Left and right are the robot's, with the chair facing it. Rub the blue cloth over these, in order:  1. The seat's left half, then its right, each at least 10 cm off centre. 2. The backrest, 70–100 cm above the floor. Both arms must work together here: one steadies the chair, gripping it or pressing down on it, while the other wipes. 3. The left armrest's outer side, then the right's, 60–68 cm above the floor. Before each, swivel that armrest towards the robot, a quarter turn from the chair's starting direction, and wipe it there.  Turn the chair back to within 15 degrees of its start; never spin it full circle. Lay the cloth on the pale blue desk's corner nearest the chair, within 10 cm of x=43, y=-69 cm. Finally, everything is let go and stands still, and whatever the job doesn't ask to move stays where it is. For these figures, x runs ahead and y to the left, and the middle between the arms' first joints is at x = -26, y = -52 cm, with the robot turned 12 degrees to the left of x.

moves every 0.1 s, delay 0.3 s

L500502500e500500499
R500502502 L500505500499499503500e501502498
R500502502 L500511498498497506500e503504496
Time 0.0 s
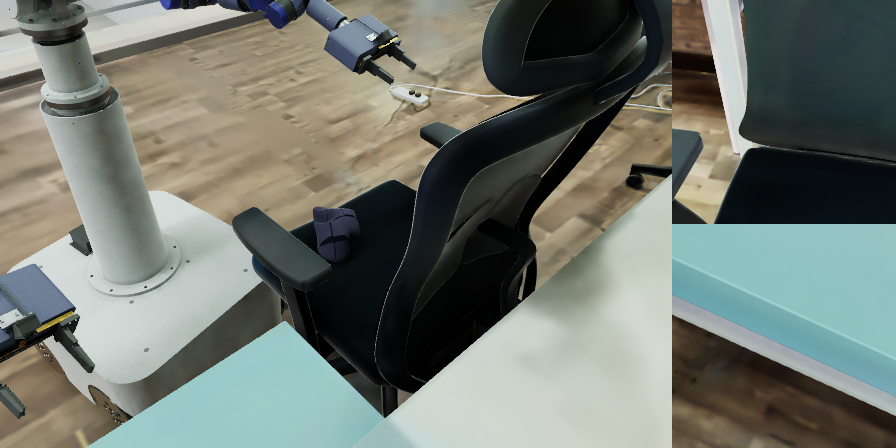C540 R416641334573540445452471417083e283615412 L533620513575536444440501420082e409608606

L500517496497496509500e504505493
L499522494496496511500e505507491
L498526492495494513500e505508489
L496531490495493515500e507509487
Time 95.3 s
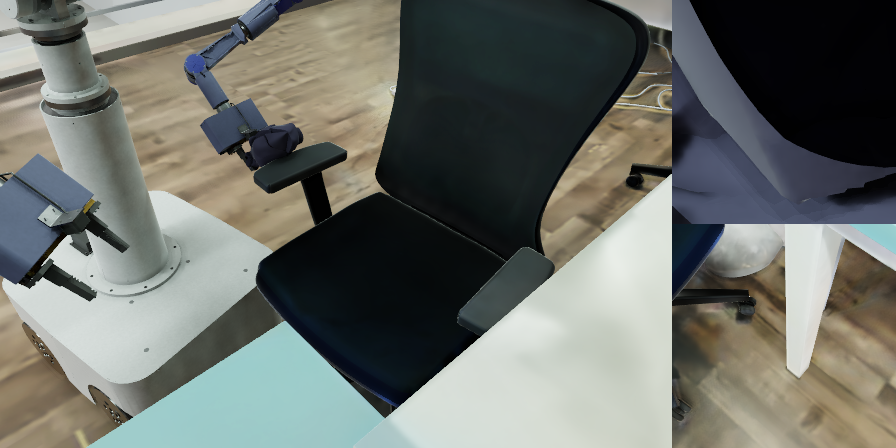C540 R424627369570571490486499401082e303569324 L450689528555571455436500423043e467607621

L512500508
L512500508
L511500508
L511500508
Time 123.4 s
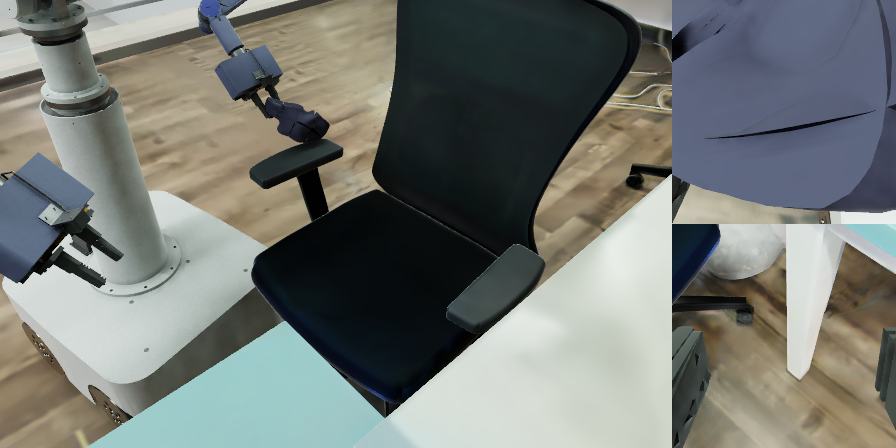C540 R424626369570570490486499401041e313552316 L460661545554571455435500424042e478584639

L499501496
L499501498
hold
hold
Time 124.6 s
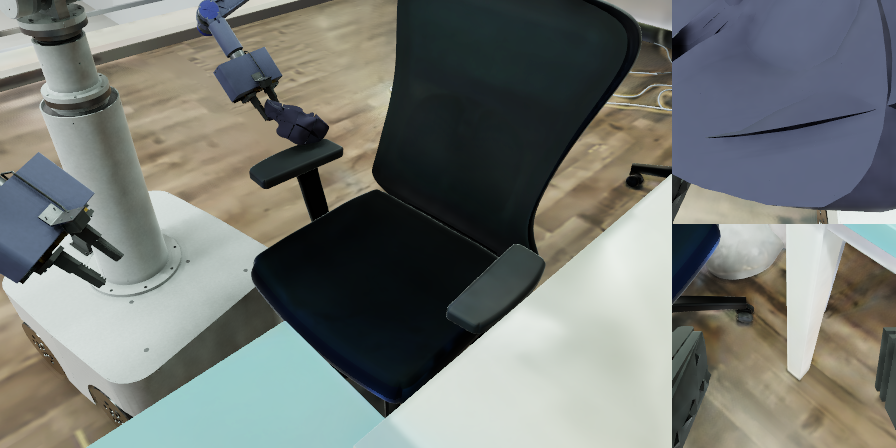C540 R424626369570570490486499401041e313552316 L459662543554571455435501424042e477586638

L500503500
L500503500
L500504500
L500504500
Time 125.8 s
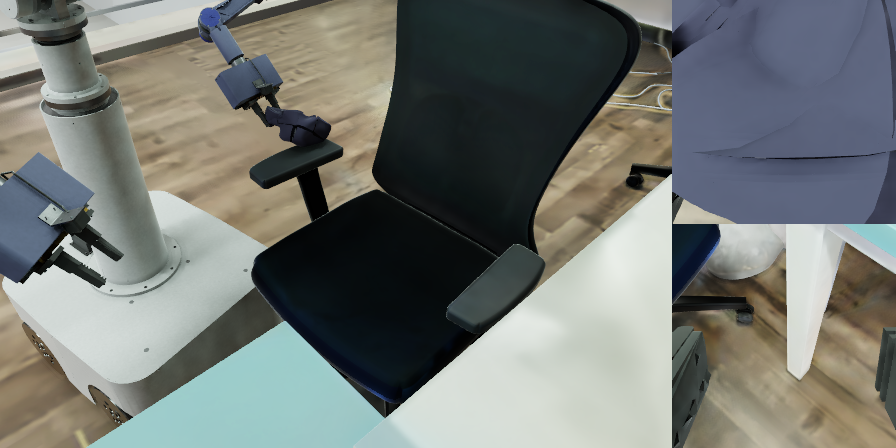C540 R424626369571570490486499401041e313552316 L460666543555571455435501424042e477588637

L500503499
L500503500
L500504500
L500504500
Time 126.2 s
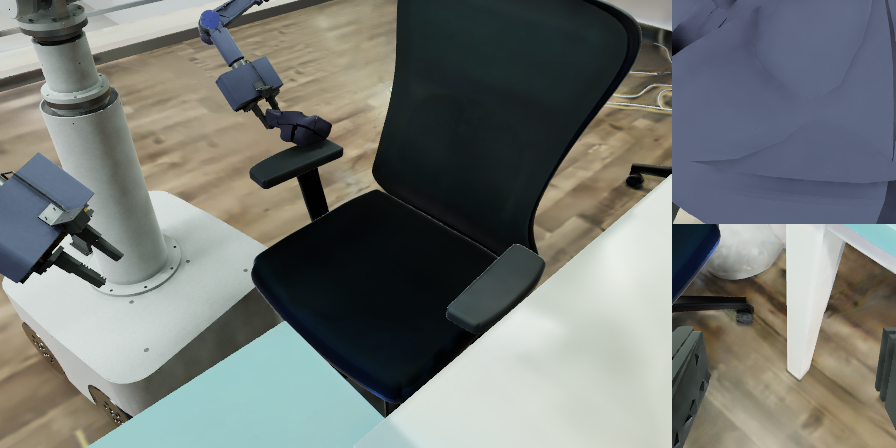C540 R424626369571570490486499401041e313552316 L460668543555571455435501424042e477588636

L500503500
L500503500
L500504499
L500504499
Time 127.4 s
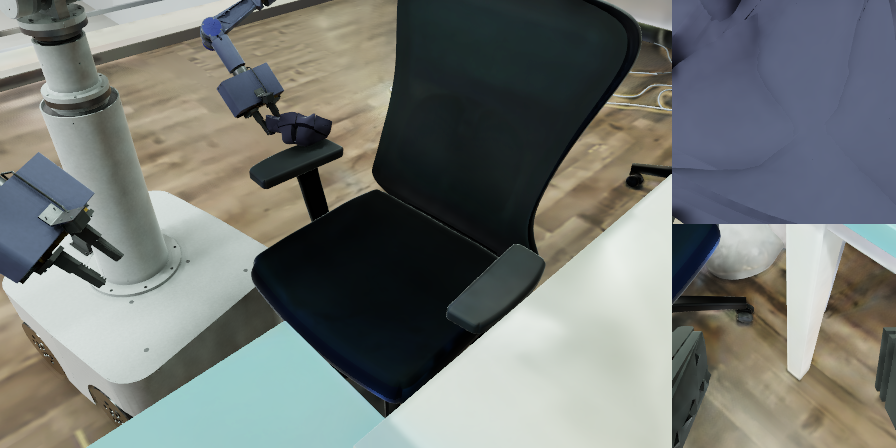C540 R424626369571570490486499401041e313552316 L460672543555571455435501424041e477590635

L499503500
L499502500
L500503499500501500490
L500504499
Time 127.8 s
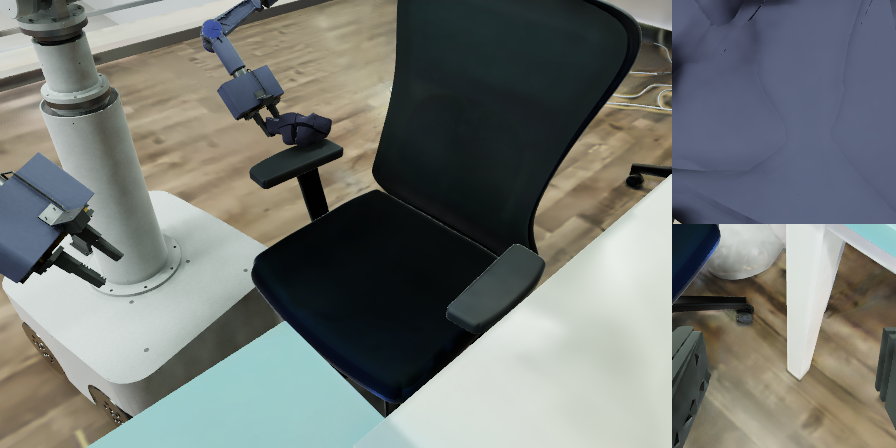C540 R424626369571570490486499401041e313552316 L460673543555571455435501424041e477590635

L500504499
L500503499499501499490
L499503499
L499503499
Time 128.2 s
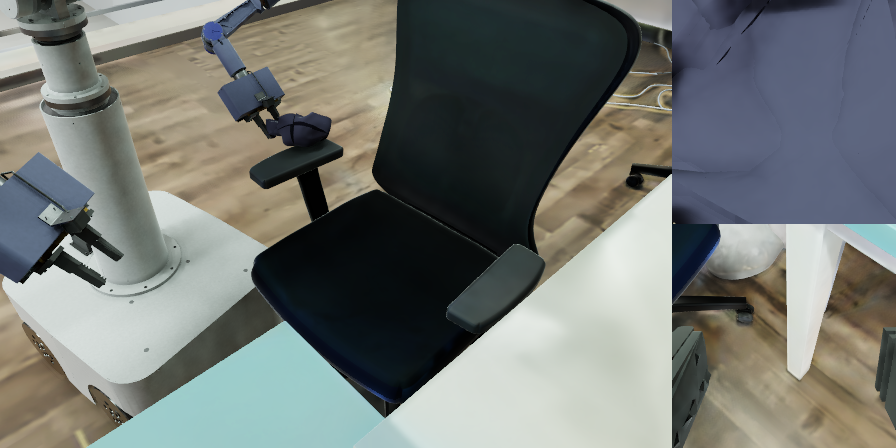C540 R424626369571570490486499401041e313552316 L460674542554571455435501424041e477591634

L500503499
L500504500499501500490
L499504500
L500503499
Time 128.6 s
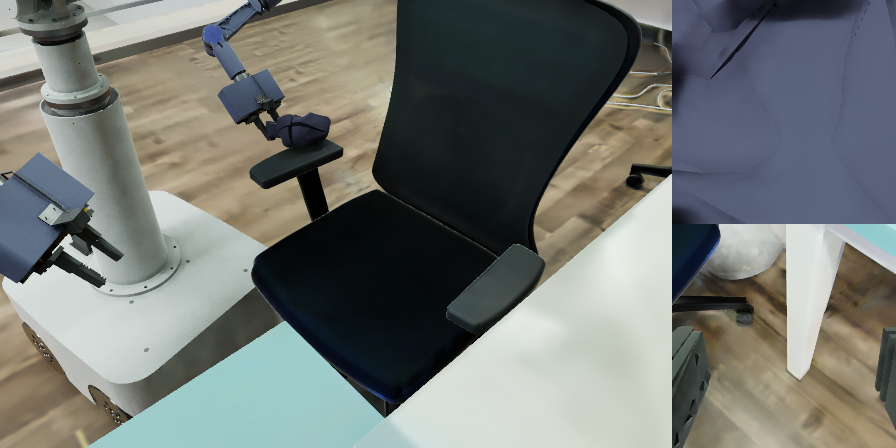C540 R424626369571570490486499401041e313552316 L460676542555570454434501425041e477591634

L500503499500501499490
L500503499
L499504499
L500504499499501500490
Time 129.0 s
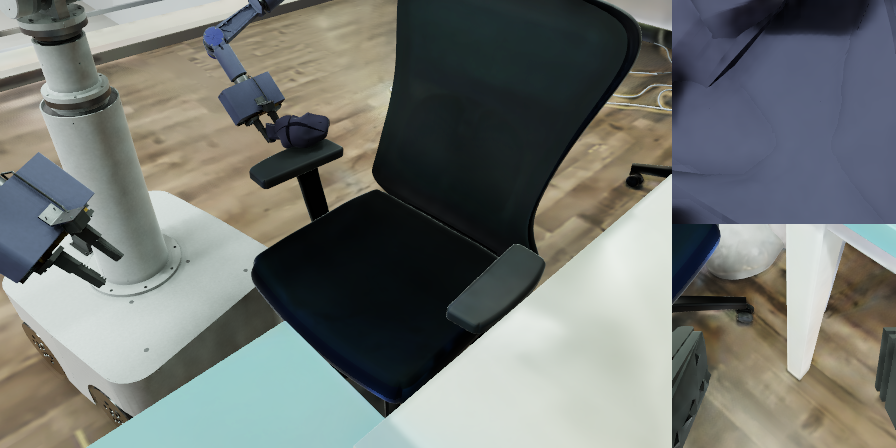C540 R424626369571570490486499401041e313552316 L460677542554569452434501425041e477592634

L500503499
L500503499
L499504499500501499490
L499504500
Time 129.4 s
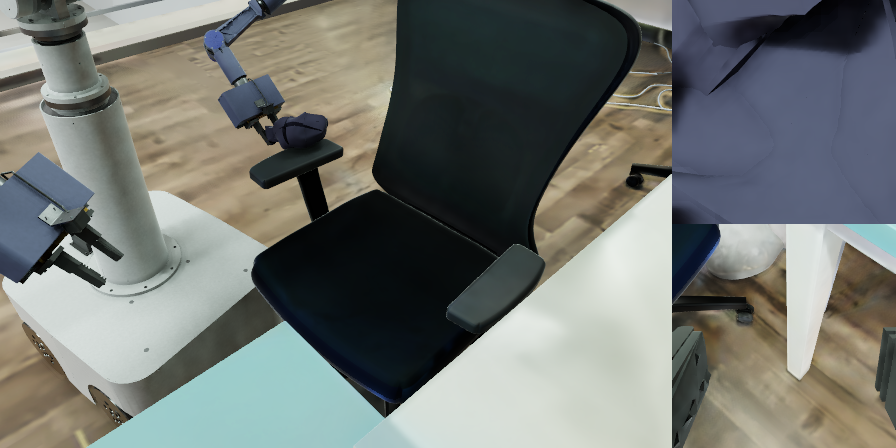C540 R424626369571570490486499401041e313552316 L460679541554568451433500426041e477593633

L500503499
L500503499499501500490
L499503500499501499466
L500502499499501499468
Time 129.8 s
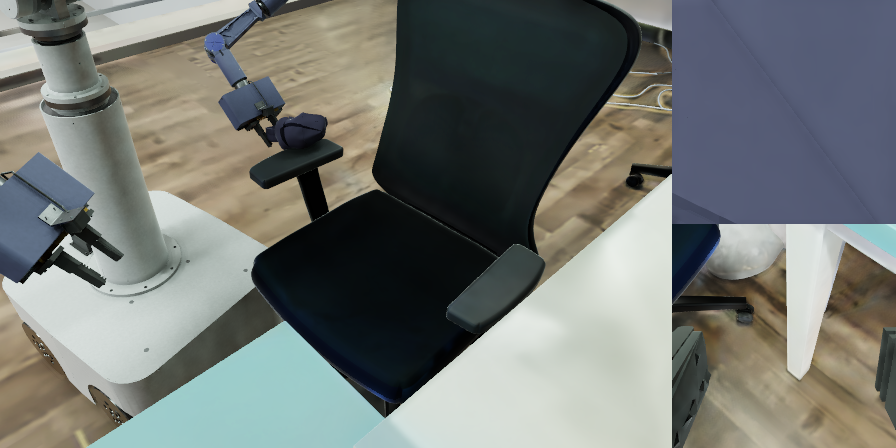C540 R424626369571570490486499401041e313552316 L460680541554568451432501427034e477593633

L500500500500500500482
L500500500500500500482
L499501500500500500482
L500501500
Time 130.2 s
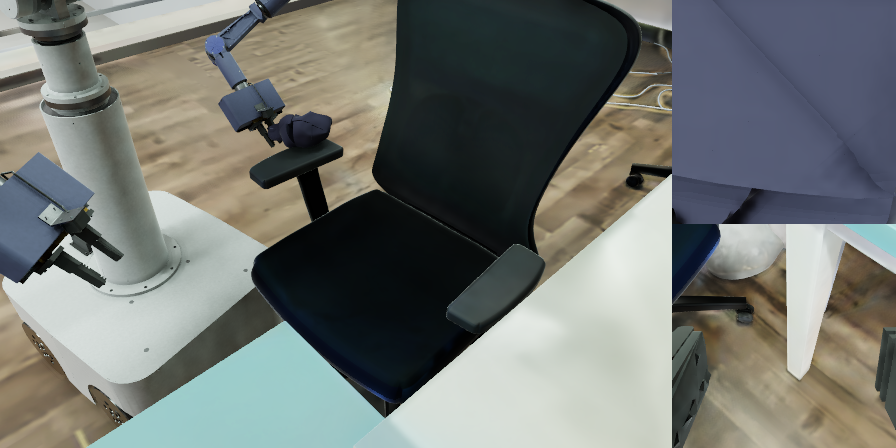C540 R424626369571570490486499401041e313552316 L460681541554567449431501427019e477593632

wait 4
L502496496503501503490
L504493492505502506490
L507489487508503509490
L509486484511504511490
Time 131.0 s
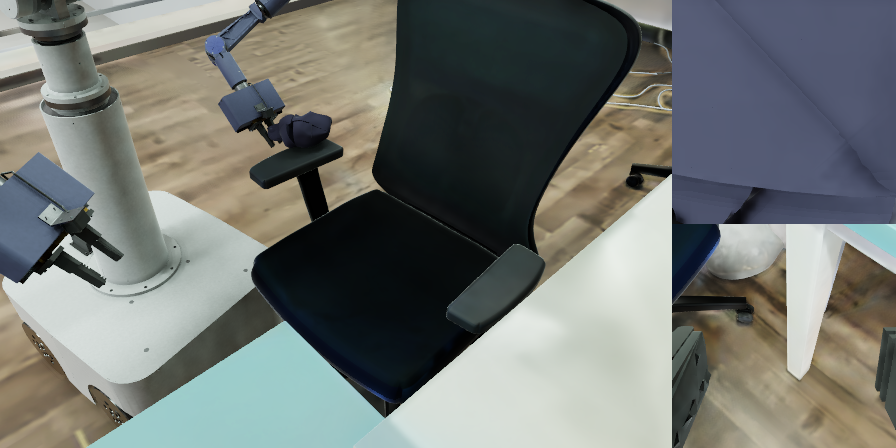C540 R424626369571570490486499401041e313552316 L459681541553568450431501428019e477593632

L508488486508502508490
L507492489505501505490
L506494489505502505490
L506494489505502505490
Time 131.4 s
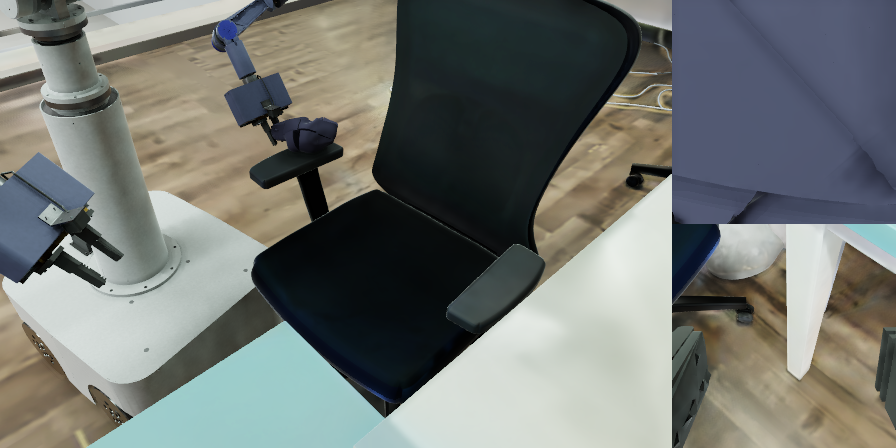C540 R424626369571570490486499401041e313552316 L462676535541580457427501431019e483590633

L506494489505501505490
L507496489503501503490
L508498488502502502490
L508499488502502501490
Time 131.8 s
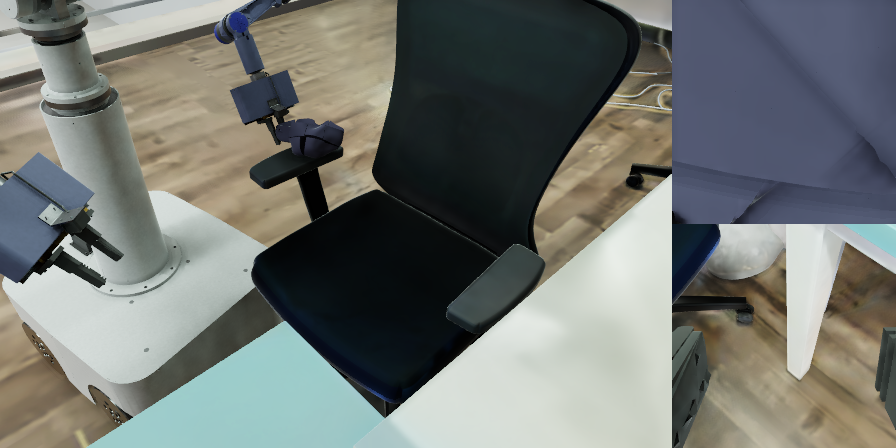C540 R424626369571570490486499401041e313552316 L465674531534587463425501434019e486591630

L508498488501502501490
L508498488501502502490
L508499488501501501490
L507499489501501501490
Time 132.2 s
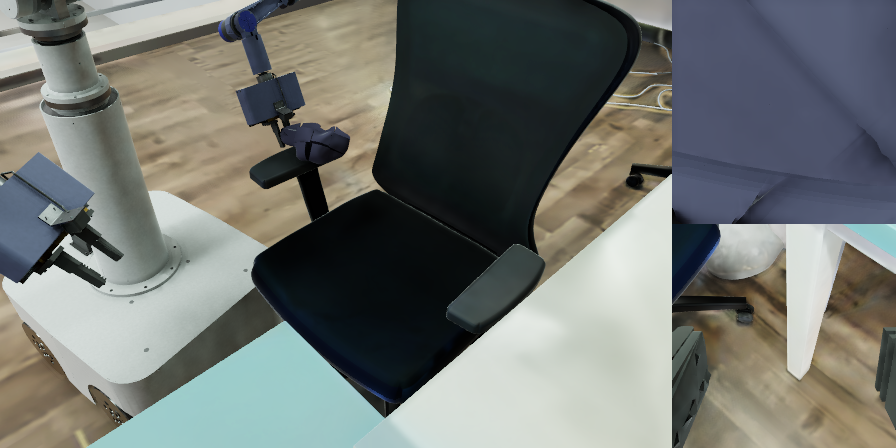C540 R424626369571570490486499401041e313552316 L468673526530589466423501436019e489593627

L507499489501502501490
L508499489
L509500488500502500490
L508500488
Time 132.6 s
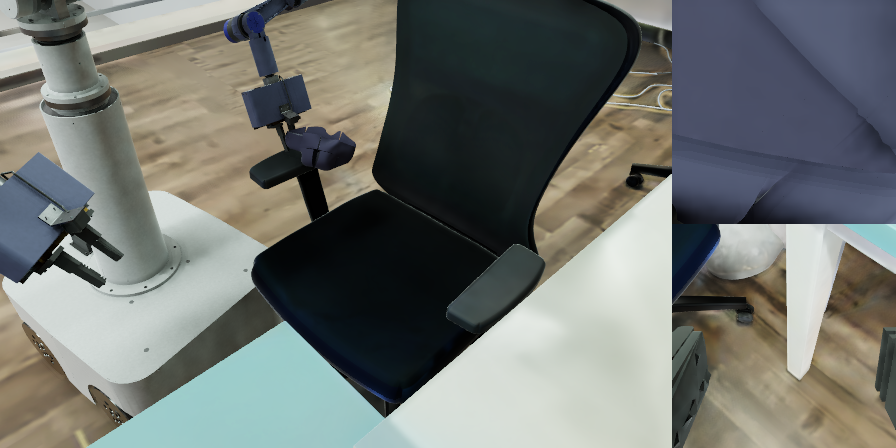C540 R424626369571570490486499401041e313552316 L471673522527590466422501438019e492594623

L508499488500502500490
L508499488
L509500488501501501490
L507500491
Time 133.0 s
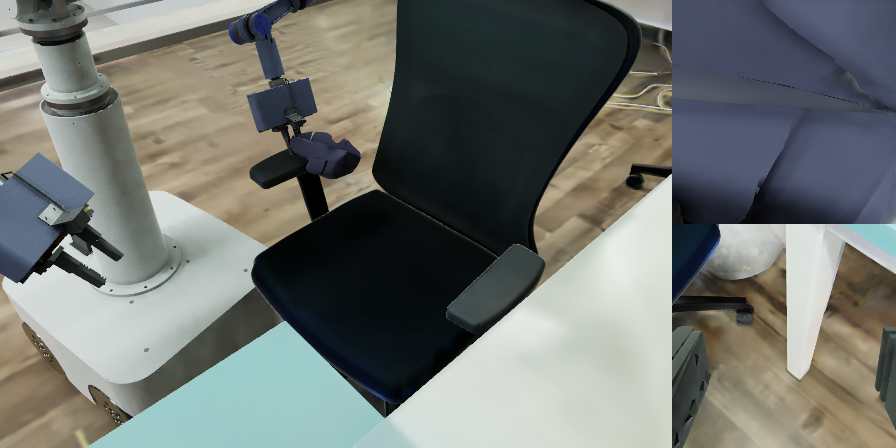C540 R424626369571570490486499401041e313552316 L475672517526590466420501440018e494596620

L507500491500502500490
L508501489
L509500488500502500490
L509500489
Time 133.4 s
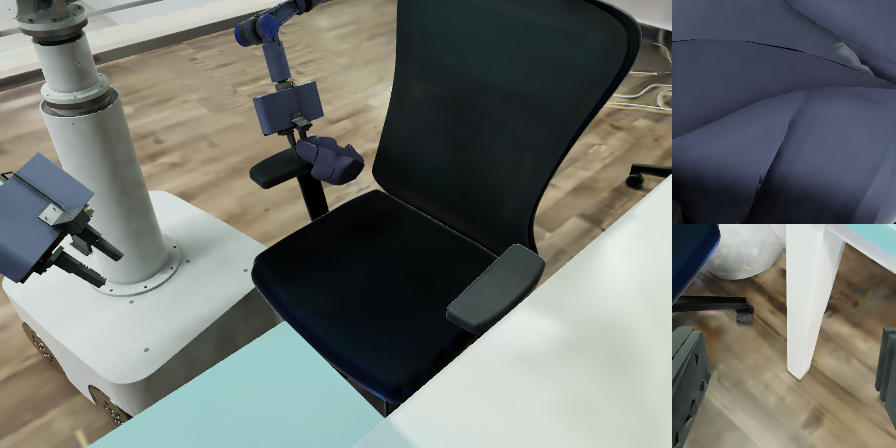C540 R424626369571570490486499401041e313552316 L478672512525591466419501442018e497597616

L509500489500501500490
L509500488499502500490
L509501488
L508501490500502500490
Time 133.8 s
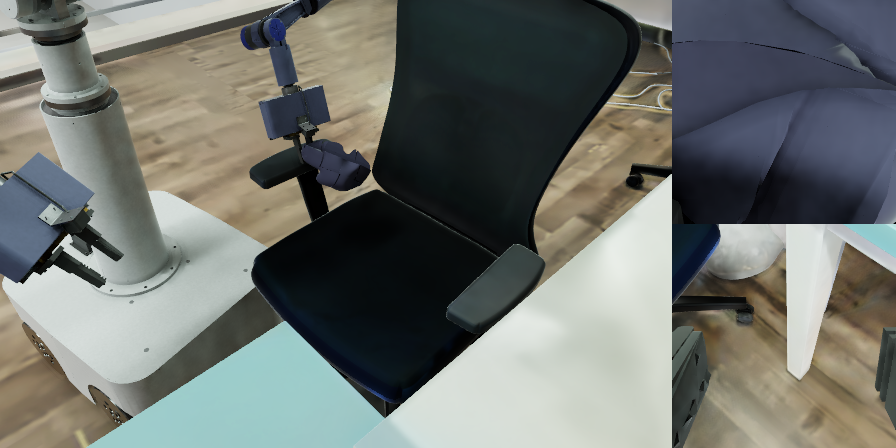C540 R424626369571570490486499401041e313552316 L482673507524591466417501444018e500597613

L508502490
L509504489500501499490
L508505489500502499490
L507505489
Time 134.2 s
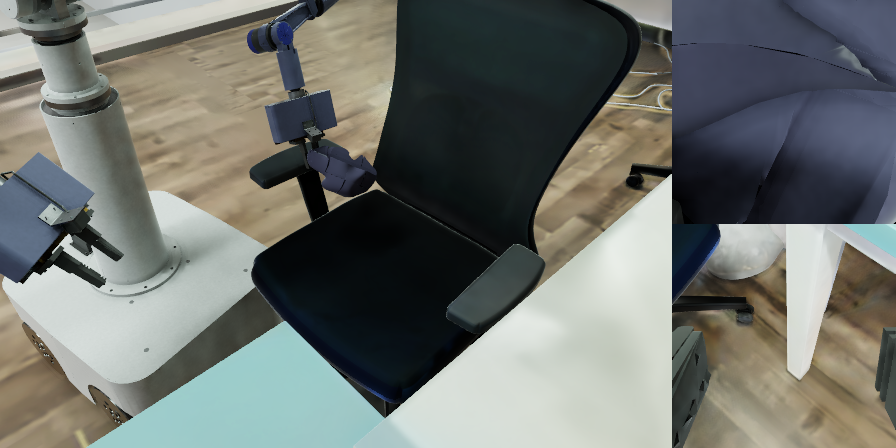C540 R424626369571570490486499401041e313552316 L486673503523591465416500446018e503597609

L508504490500502500490
L508504490
L508505489500501500490
L508505489500502500490
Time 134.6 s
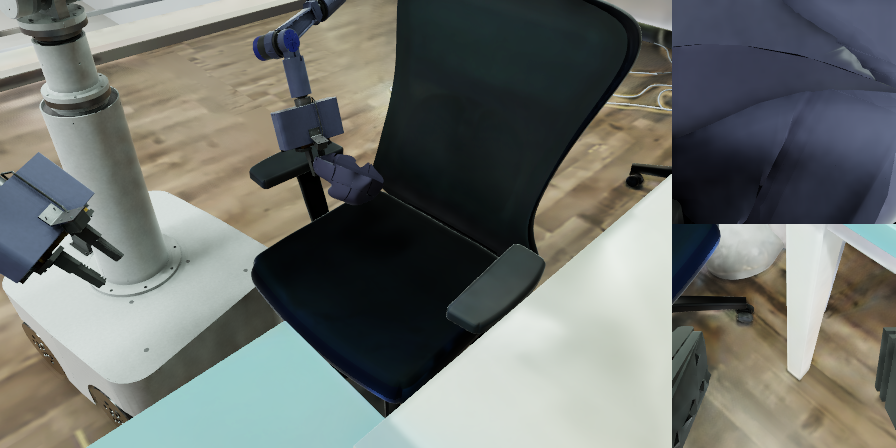C540 R424626369571570490486499401041e313552316 L489675499523591465414501448018e504598606

L508506490
L507507491500501500490
L507507491
L507507491499501500490
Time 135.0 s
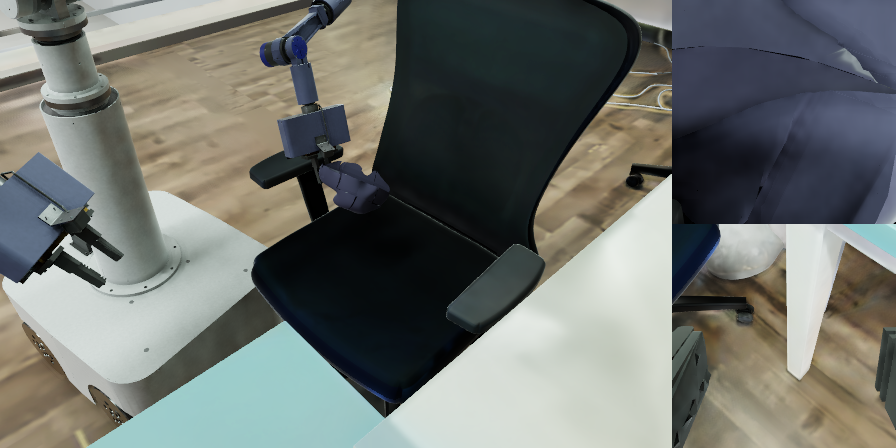C540 R424626369571570490486499401041e313552316 L492678495522591464413501451018e506598603

L507508491
L507508491500501500490
L507508491
L507508491500502500490
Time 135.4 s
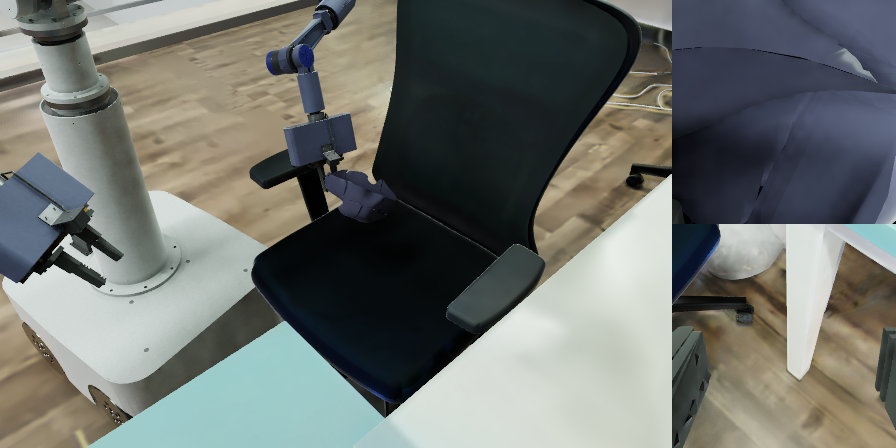C540 R424626369571570490486499401041e313552316 L496681491521591463412501452018e508599600

L504505493
L505506494
L506509493
L506509492
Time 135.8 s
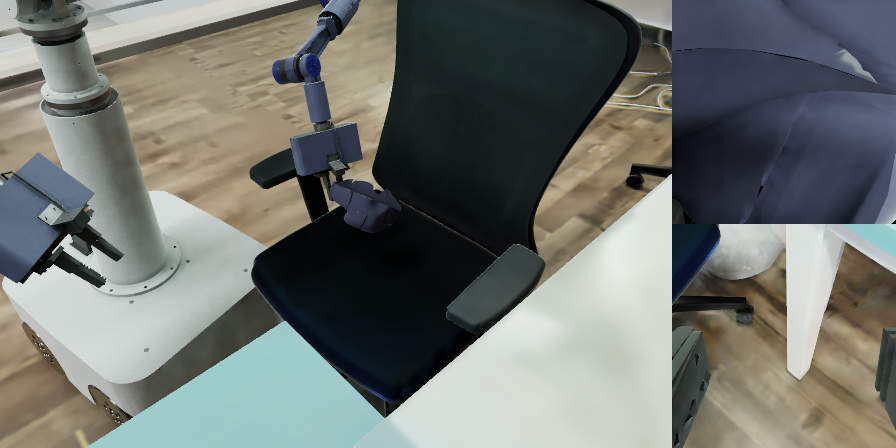C540 R424626369571570490486499401041e313552316 L499685488520591463411501454018e509600597

L506509492
L506510492500501500490
L506510492
L506509492
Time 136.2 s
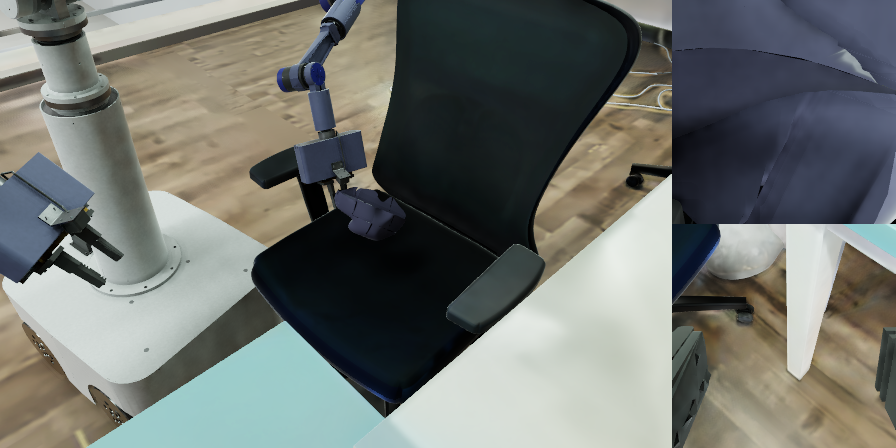C540 R424626369571570490486499401041e313552316 L501688485520591463411501454018e509600594

L505509493
L503506495
L504507495
L505510494
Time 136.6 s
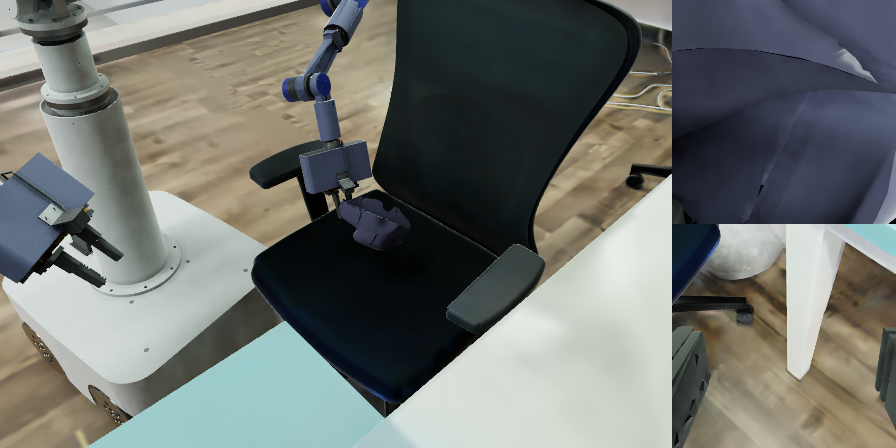C540 R424626369571570490486499401041e313552316 L504693481520591463411501454018e510601590

L505510493
L505510493
L505510493
L505509494
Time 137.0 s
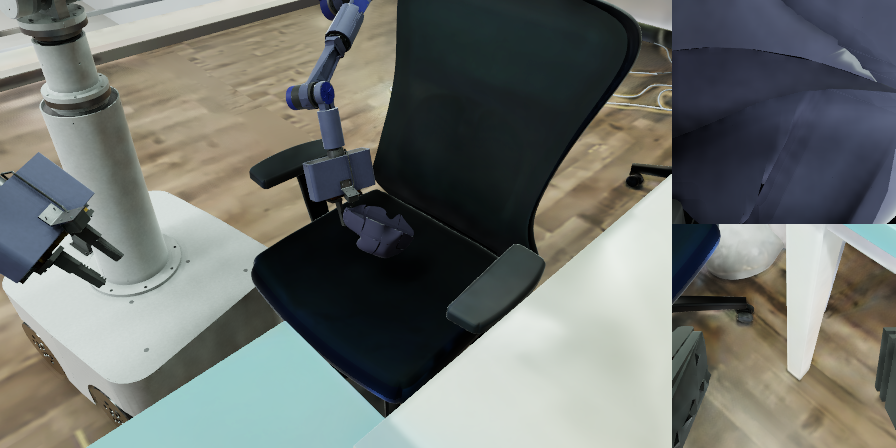C540 R424626369571570490486499401041e313552316 L506696479520591463411501454018e510602588

L504508495
L503507495
L503506495
L502503497
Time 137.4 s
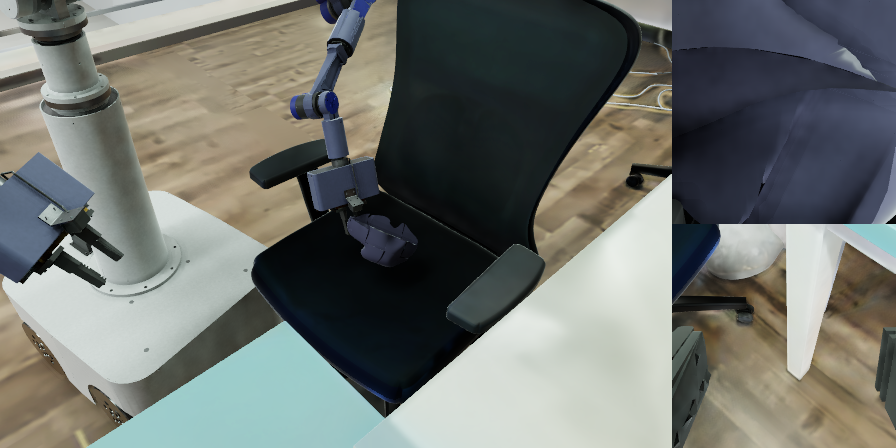C540 R424626369571570490486499401041e313552316 L508701477520591463411501454018e510603585

L501503498
L502505497
L502505497
L501504497
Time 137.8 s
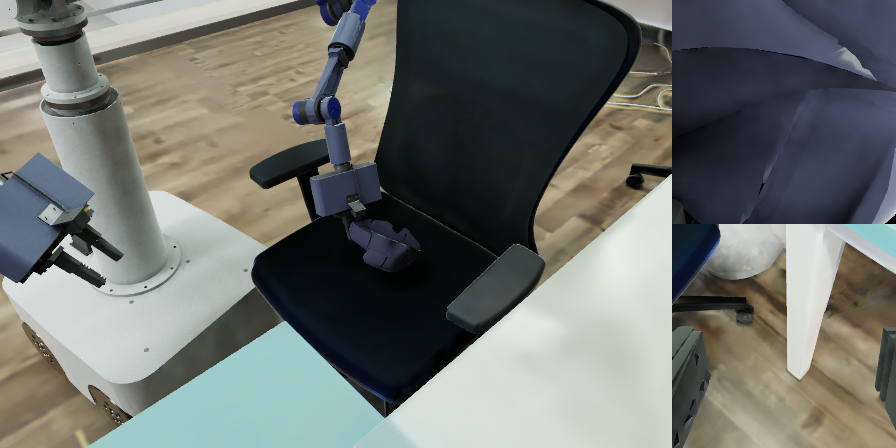C540 R424626369571570490486499401041e313552316 L509703475520591463411501454018e510604583

L502504497
L501504497
L501503498
L501503498
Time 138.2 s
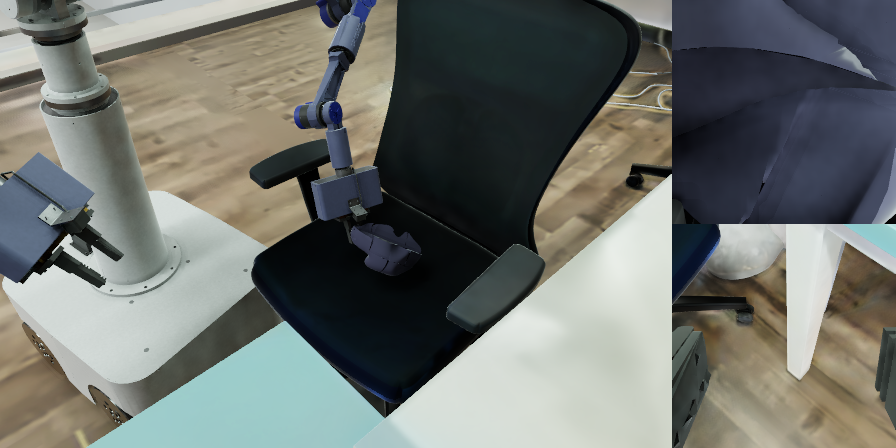C540 R424626369571570490486499401041e313552316 L510705474520591463411501454018e509604581

L501503498
L501502498
L501502498
L501503498
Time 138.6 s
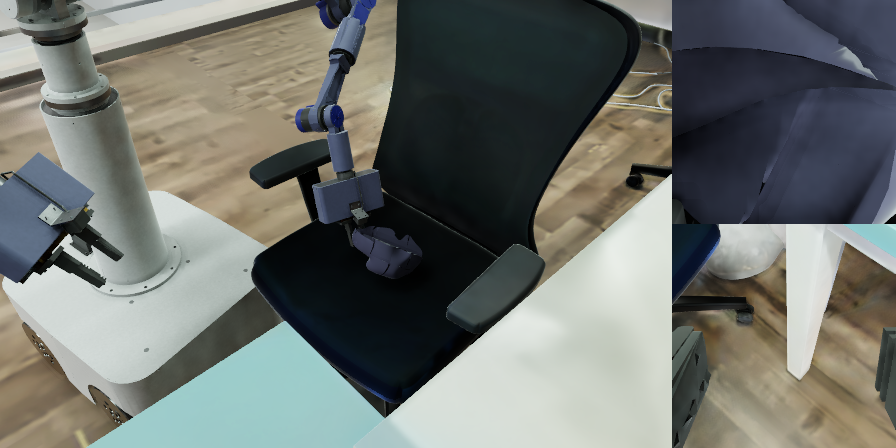C540 R424626369571570490486499401041e313552316 L511707474520591463411501454018e509605580

L501503499
L501502498
L501502498
L501503498
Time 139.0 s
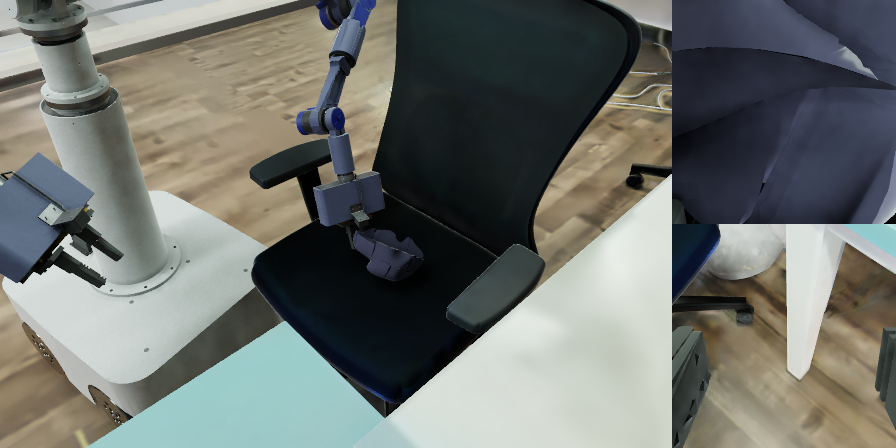C540 R424626369571570490486499401041e313552316 L511708473520591463411501454018e509605579

L501503499
L500502499
hold
hold
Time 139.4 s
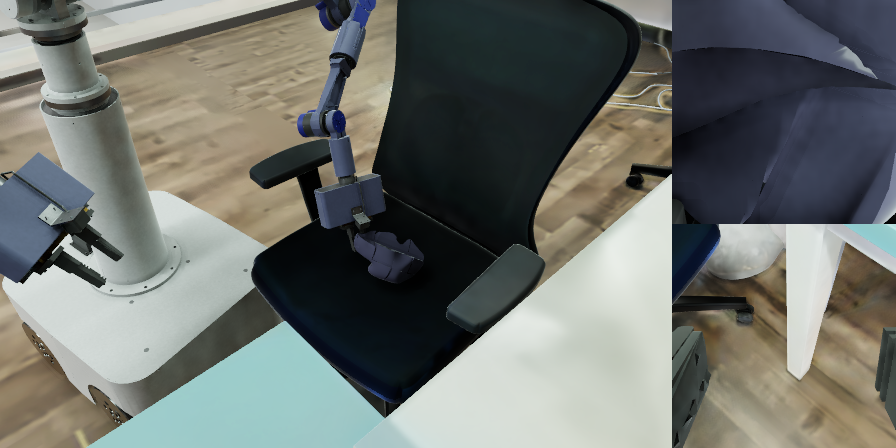C540 R424626369571570490486499401041e313552316 L512709473520591463411501454018e509605579

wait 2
L500501500
L500503500501501501490
L499504500
L500503500
L500503501
